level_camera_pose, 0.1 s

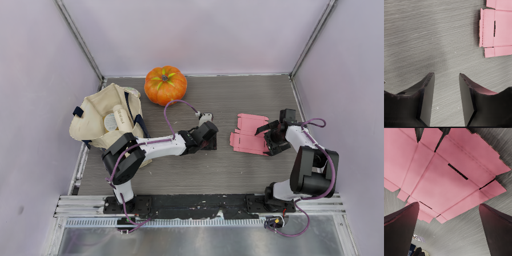R 319 915 443, -6 95 31, 39 31 -87, 87. L 74 887 430, 39 73 56, 92 -33 -21, 37. Camera 962, -2 87 50, 100 2 0
R580729361494595531539531413087 L518722358539573556592467479037

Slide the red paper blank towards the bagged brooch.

R587728361498598520516520403087 L518722358539573556592467479036
